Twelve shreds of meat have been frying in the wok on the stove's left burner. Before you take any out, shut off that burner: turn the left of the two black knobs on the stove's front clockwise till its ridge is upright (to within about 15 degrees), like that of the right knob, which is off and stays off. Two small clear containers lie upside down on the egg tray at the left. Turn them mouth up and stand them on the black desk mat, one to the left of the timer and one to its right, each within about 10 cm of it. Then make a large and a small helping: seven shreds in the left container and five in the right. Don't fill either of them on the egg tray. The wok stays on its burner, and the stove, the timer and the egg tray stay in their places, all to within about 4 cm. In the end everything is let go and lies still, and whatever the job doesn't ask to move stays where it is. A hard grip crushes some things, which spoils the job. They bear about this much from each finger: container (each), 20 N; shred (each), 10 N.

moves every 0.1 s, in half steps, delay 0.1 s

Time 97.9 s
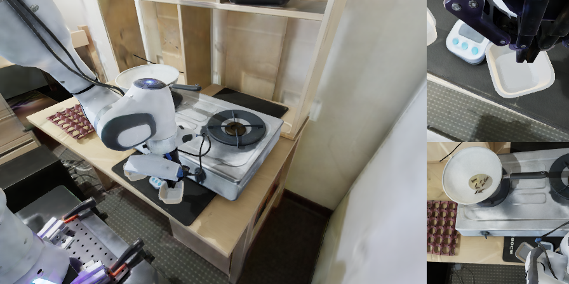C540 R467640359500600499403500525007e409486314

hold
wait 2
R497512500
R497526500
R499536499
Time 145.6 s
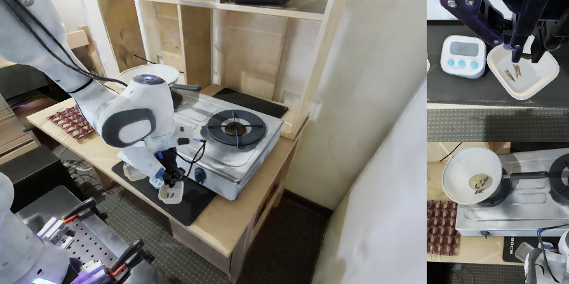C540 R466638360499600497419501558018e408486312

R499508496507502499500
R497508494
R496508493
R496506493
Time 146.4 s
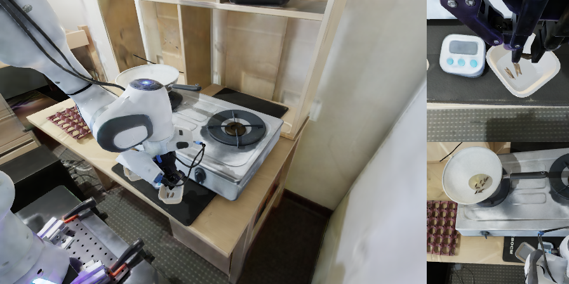C540 R466639359500600501419499559018e408486312

hold
R500512500
R500526500
R500534500
R500540500
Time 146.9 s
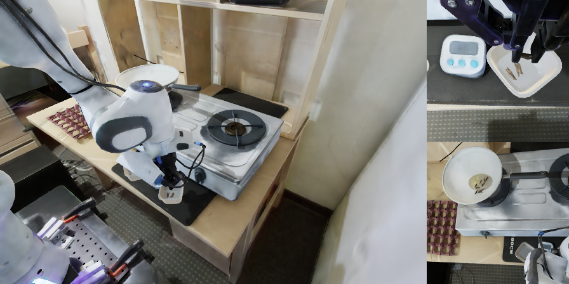C540 R466640359499600502420498560018e408486314

R500536500
R503530503
R506518503
R510508504
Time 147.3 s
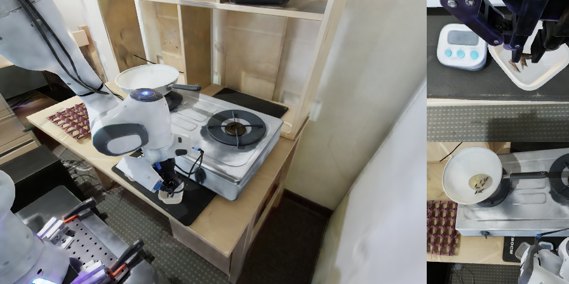C540 R464645359500600501419499559018e408488321

R510502504497498500506
R508500503500500500506
R507498504
R506498503
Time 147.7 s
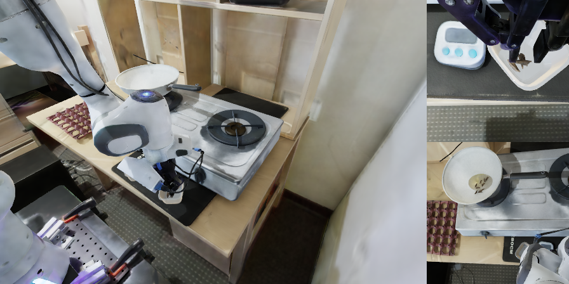C540 R465646359500600500419500559024e408488323

R504470501
R500444500
R493402507500506503500
R477368520503512506500
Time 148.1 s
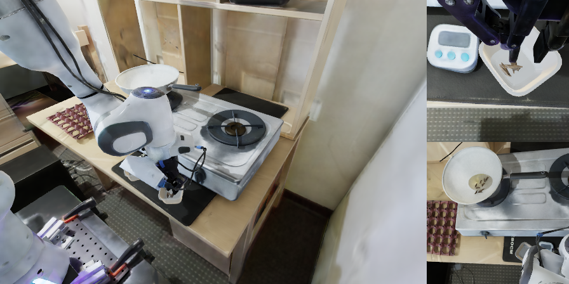C540 R468643358503600498418504557024e409488319

R462354552506518506500
R456352575507522504500
R451370596506522503489
R451392607501522501489
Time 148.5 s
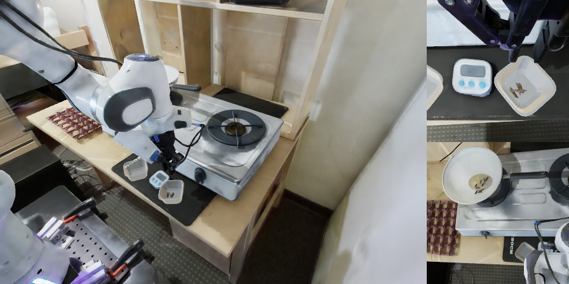C540 R465625367501600500422501562023e407484299

R451416616497520500492
R448434624494520500500
R446446630493520501500
R448454633492522500500
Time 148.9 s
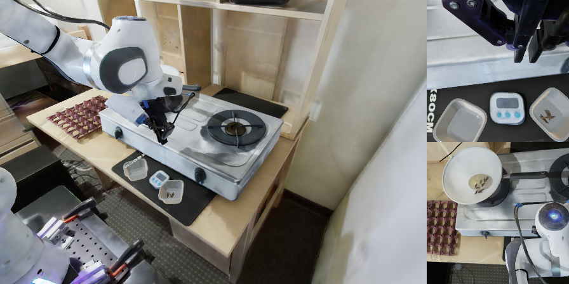C540 R459611385502600503427500568013e404484297

R454458636492522500500
R457460636490522499500
R458460637489522500500
R458458637489522500500
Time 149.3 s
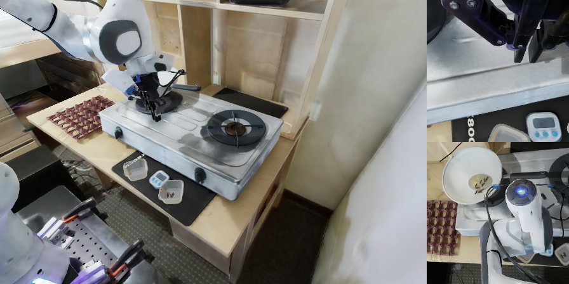C540 R452603405503600503432500574013e403484307

R461460640490522499500
R460460641490522499500
R463466644490526499500
R465470647490528499500
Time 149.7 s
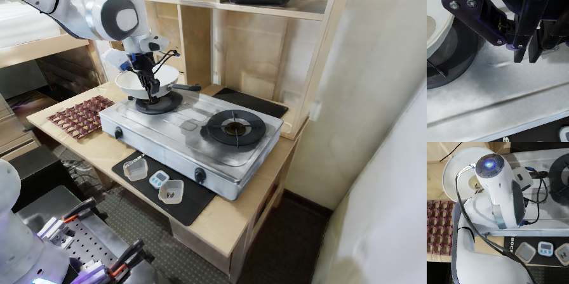C540 R446597425503600502438501579013e400487322

R471482650492532497500
R475492654492534497500
R479508653490536496500
R484518651490538496500
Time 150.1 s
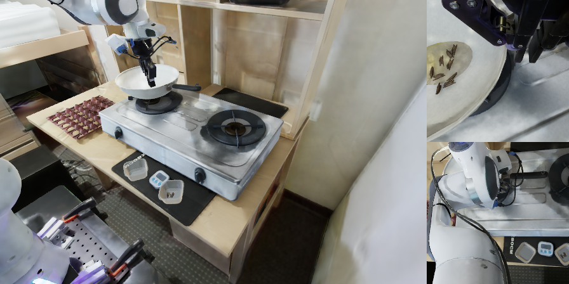C540 R441593447504600501449501586013e397494338

R491534639492538494500
R497544624492536494500
R502558591493530496500
R507564564494524497500
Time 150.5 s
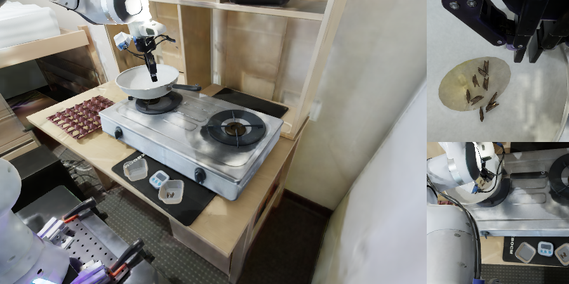C540 R439599466506600499462504593013e396506355

R508562537493518499500
R506552520494516500500
R501536510497512500500e513526518
R497524506499510501500e510514510
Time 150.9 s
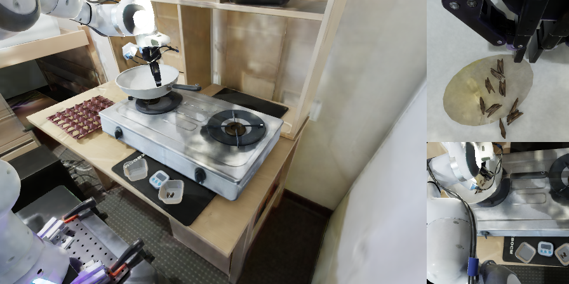C540 R441610471507600496468506595013e397516363

R497510506500508500500
R500500506500508497500
R499498507500506497500
R497498506500506497500
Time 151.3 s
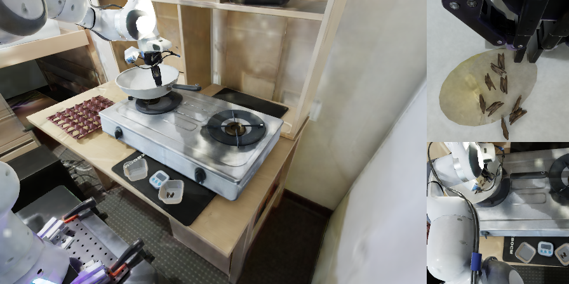C540 R441613471505600495469506595013e398518365

R497500506500506497500
R500500506500506497500
R500500506500506497500
R500500506501506496500
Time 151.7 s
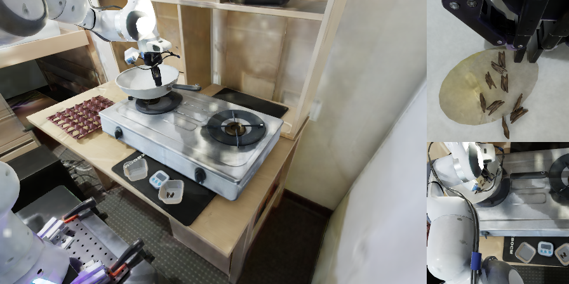C540 R441614471505600495469507595013e398518365

R500498506501506496500
R499498504500506497500
R497496503500506497500
R497496503500506497500
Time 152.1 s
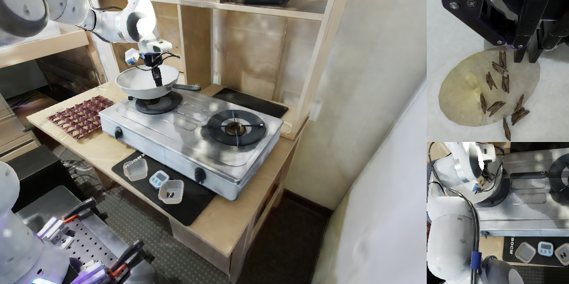C540 R441615471505600495469506595013e398518365

R497494503500506497500
R497494503500506497500
R499494504
R500494503
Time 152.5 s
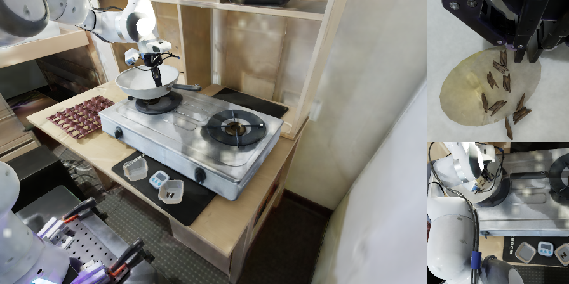C540 R441615472505600495471506595013e398518365

R503496500
R503498497
hold
hold
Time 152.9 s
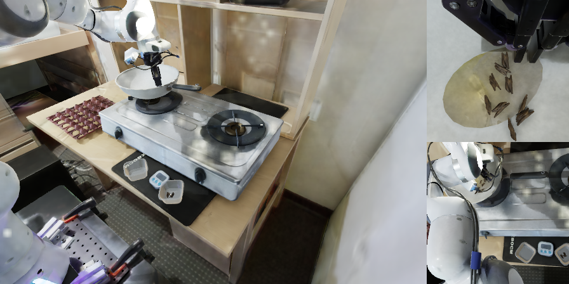C540 R441614472506600495472506596013e398518365

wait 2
R500506497
R500512497
R500518497
R500520497
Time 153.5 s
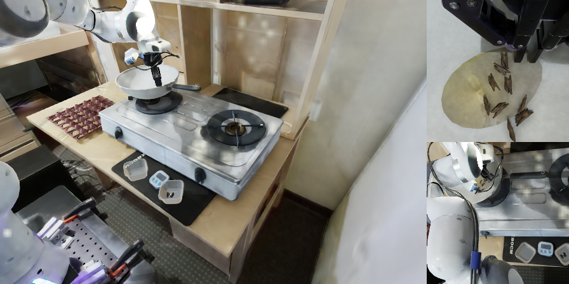C540 R441615472507600495472507596013e398519365

R501516499
R500510500
R501506501
hold
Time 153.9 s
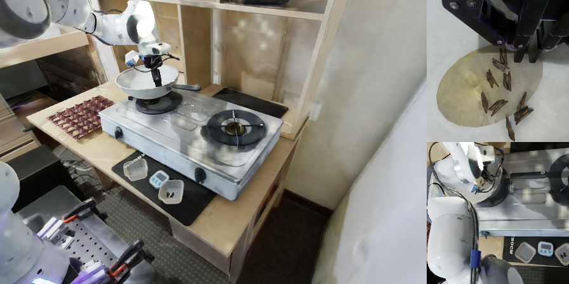C540 R441617471507600494472508596013e398519366

hold
hold
R499504507
R497506511
R494508514
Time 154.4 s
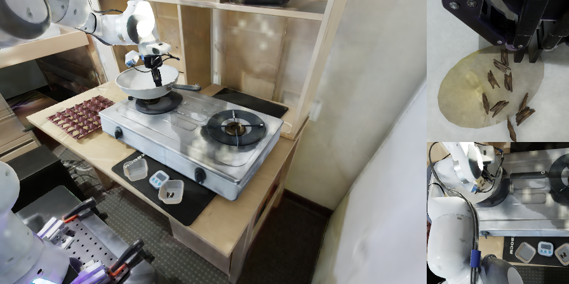C540 R441617472507600494472507596013e398520366

R494510520
R494508523
R494508525
R494508525
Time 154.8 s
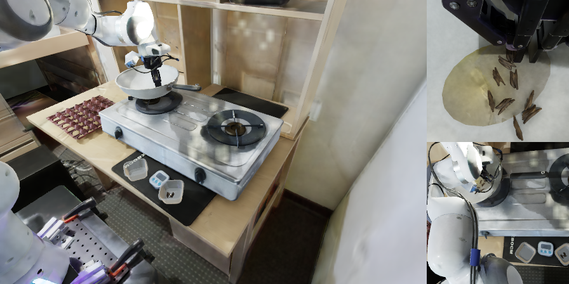C540 R440618473507600495471507596013e398521367

R494506525
R493508524
R491508523
R490508521
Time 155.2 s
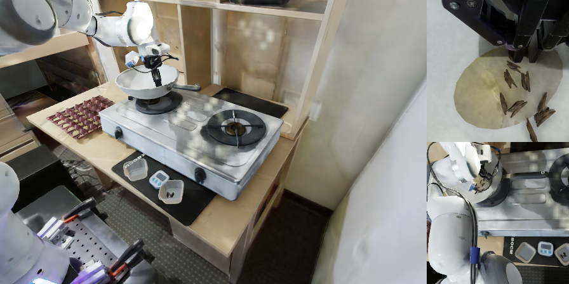C540 R440619477508600496471506596013e398523368

R487510521
R487510521
R486510523
R486510523
